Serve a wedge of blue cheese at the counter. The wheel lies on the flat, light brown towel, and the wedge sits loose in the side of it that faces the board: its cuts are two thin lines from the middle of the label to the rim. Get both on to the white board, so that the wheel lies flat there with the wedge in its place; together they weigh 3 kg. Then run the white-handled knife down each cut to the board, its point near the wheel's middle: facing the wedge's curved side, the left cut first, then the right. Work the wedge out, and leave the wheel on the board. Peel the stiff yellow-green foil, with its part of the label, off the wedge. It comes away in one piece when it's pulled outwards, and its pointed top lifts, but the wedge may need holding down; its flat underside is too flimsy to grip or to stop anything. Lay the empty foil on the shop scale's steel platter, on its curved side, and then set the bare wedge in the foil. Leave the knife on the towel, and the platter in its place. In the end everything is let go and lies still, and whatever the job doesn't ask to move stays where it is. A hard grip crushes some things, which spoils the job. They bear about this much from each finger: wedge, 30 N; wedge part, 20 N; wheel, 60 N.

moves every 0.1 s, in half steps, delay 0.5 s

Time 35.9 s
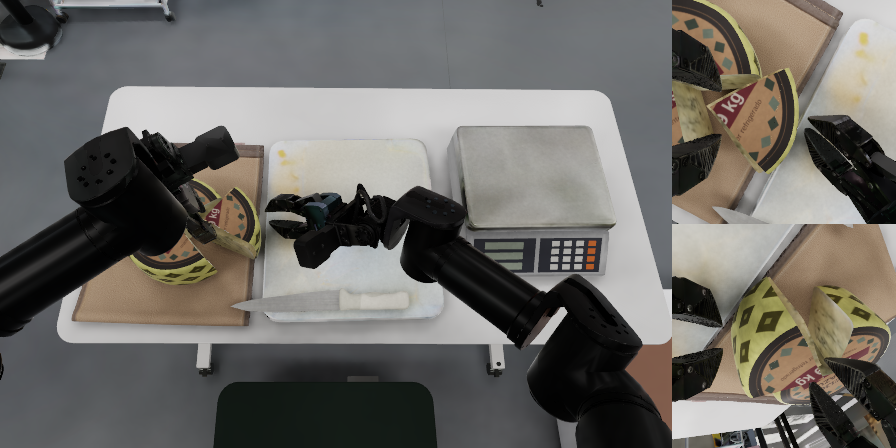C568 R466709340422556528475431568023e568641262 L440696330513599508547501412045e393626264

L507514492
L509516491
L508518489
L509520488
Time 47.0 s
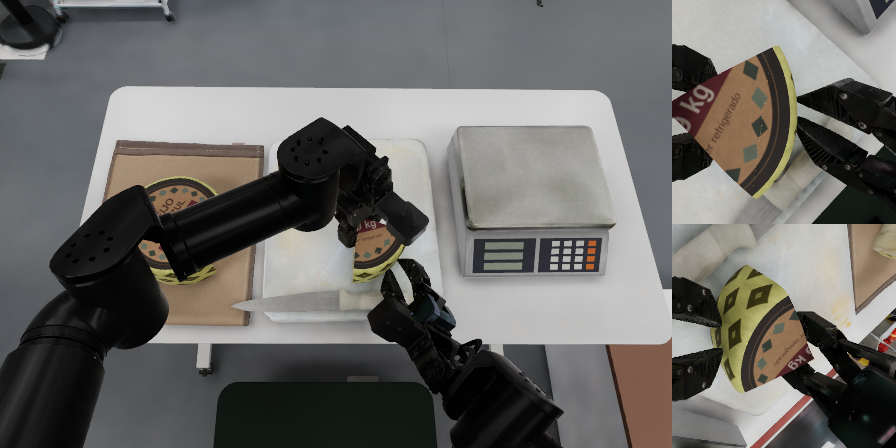C568 R527703312482557580566447553023e593650201 L511706327508599490426499433028e440623281

R485494502 L525502475497506495500
R485494502 L525502475495506496500
R485494502 L525502475495506496500
R485494502 L525502475495506496500
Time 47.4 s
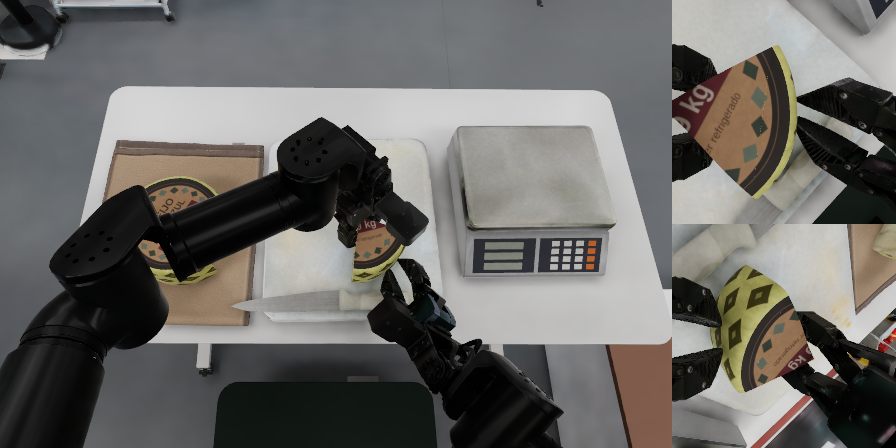C568 R527703312482557580566447553023e593650201 L511706327508599490426499433028e440623281

R487494501 L525502475497506495500
R487494501 L525502475497506495500
R496498497 L510500490495506496514
R506500494 L495500503495504496513
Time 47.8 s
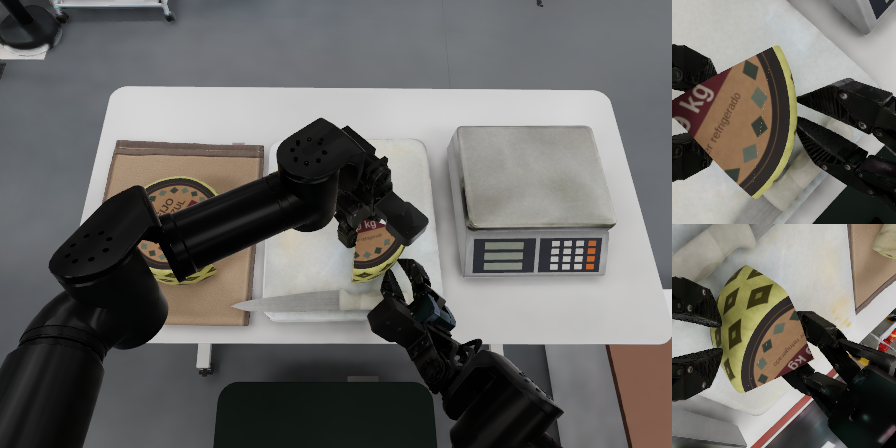C568 R527703312482557580566447553023e593650201 L511706327508599490426500433028e440623281

R517484481 L480490522498500497522
R528468468 L467480544501496497516
R513432470495492512511 L440460552502476499522
R495404475490484524511 L422444548503458501516
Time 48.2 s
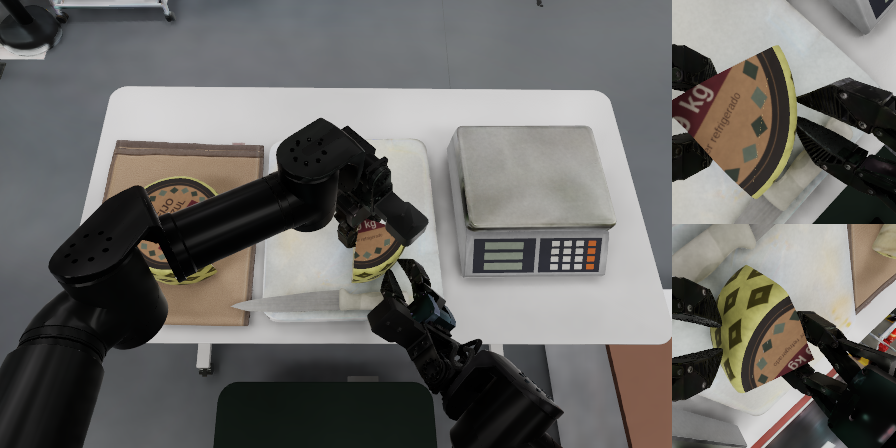C568 R527703312481557580567447553023e594649201 L511706327508599490425500434030e439623281

R479398491495484524518 L418438541502454499523
R465418494497486523513 L422438537503454496517
R430458498495488519515 L414454534503454498516
R403486504497490515510 L409468530502454499510
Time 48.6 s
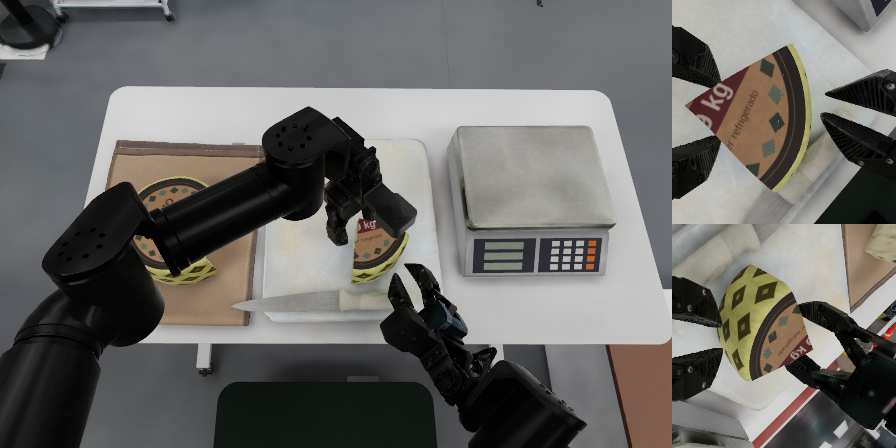C568 R529698307477557579567450555024e598645197 L507704330510599488426499433051e437622282

R380498503495490516514 L402488525502452499508
R380504503495490516510 L398500523501450497505
R381502505495490516514 L396504519501450497506
R383504504494490515510 L396504519502450499505
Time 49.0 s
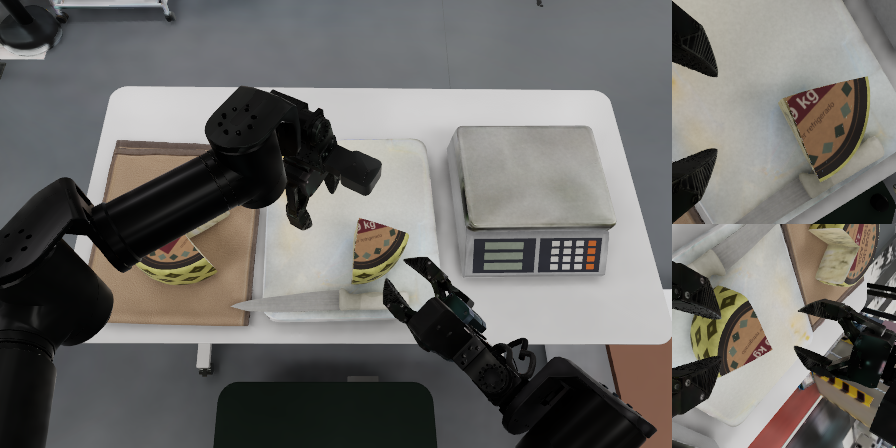C568 R523682304460556573568465565042e603640196 L490694337514599492452499412075e423620281

R381504505495490516513 L397504521502452499506
R383504504495490516509 L395504522500452500505
R382506502494490515514 L393504521500450500506
R382504502496488514510 L393504521502450499505
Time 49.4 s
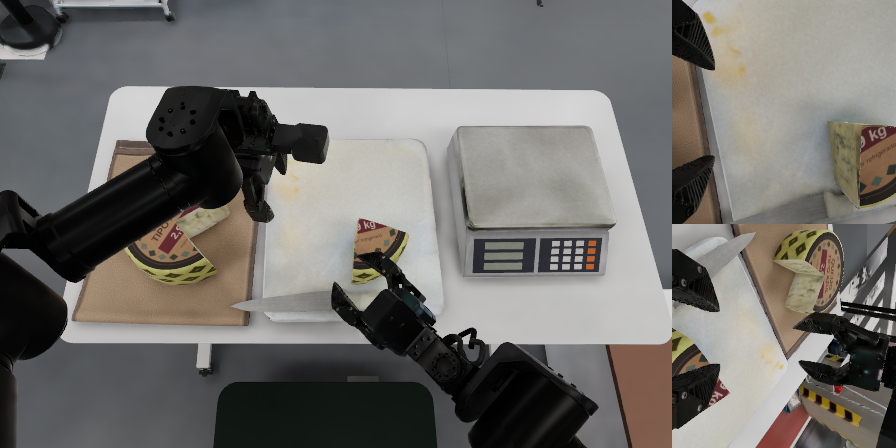C568 R500682305449553568567475570056e592651204 L470692342516599497485500401084e411621277

R382504502495488516514 L408512515502464499500
R383506504494490515510 L425516510500478500500
R387512503494492515514 L447516507500486500500
R391516506496490514510 L458510507501490502500
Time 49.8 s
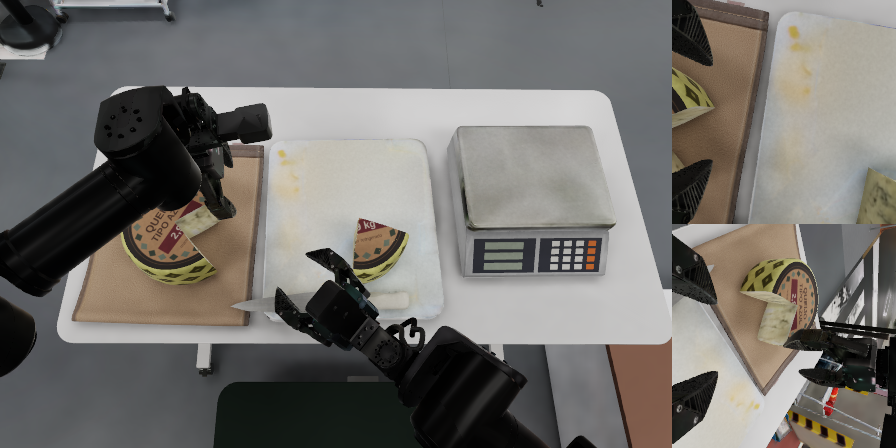C568 R477683305439549562564485575070e578659212 L450693345516599503519500402090e402622272

R405540514496492509508 L473504506503494501500
R414554523497496506500 L481502506
R438562523e466492546 L489498504
R455562523e480490550 L493496504
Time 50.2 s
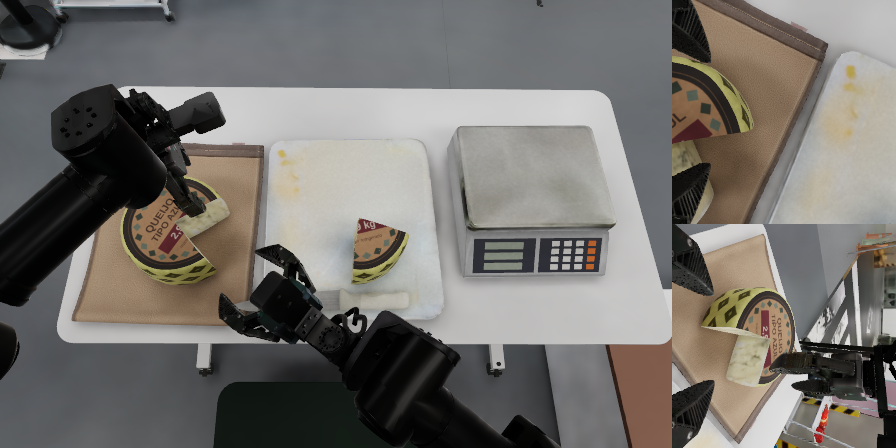C568 R453684306430544556560494580085e563663219 L434696347516599506540499408094e398623269

R477548524 L493496504
R480534513 L493496504
R486518508 L494496506
R491512505e506492527 L497498504
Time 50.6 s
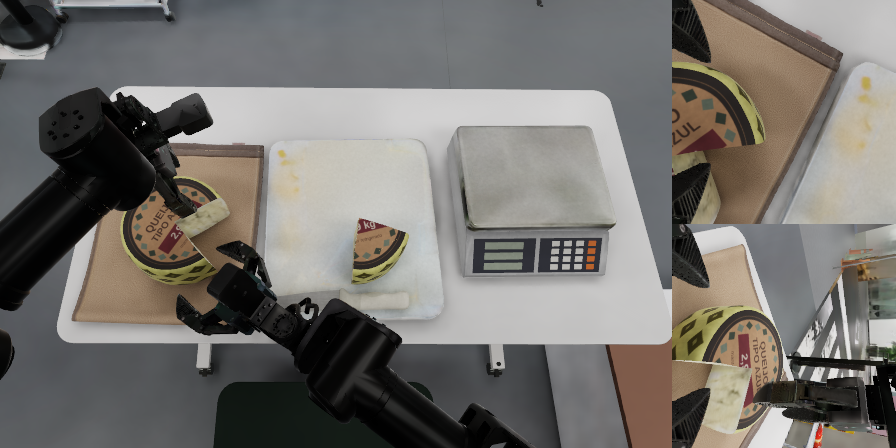C568 R434692309425540552557501582095e551663224 L430698348516599507542500409094e396624267

R497504502e510492526
R503504505
hold
hold
